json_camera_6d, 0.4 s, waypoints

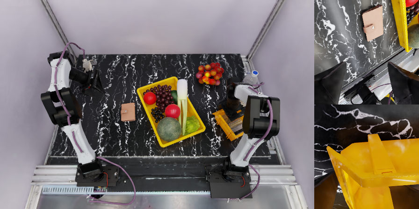R 374 60 1052, 26 46 85, 40 75 -52, 78. L -296 -60 968, 59 32 74, 81 -19 -55, 72. Camera 963, -1 -50 -86
{"right": {"position": [0.374, 0.060, 1.052], "rotation": [0.880, -0.474, -0.015, 0.397, 0.754, -0.524], "gripper": 0.078}, "left": {"position": [-0.296, -0.060, 0.968], "rotation": [0.035, -0.926, 0.376, 0.810, -0.194, -0.554], "gripper": 0.072}}

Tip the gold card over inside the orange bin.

{"right": {"position": [0.375, 0.059, 1.050], "rotation": [0.875, -0.483, -0.017, 0.403, 0.748, -0.527], "gripper": 0.079}, "left": {"position": [-0.296, -0.060, 0.968], "rotation": [0.035, -0.926, 0.375, 0.809, -0.194, -0.555], "gripper": 0.071}}
